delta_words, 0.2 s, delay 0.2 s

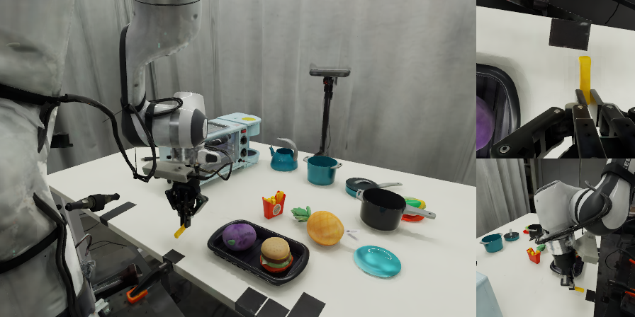R -154 439 641, -8 98 -19, -88 2 48, 11. Camera 494, -1 37 93, 100 2 0

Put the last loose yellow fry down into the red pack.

R right 64 up 35 away 14 tipaway 12 cw 11 tipright 13 close 10
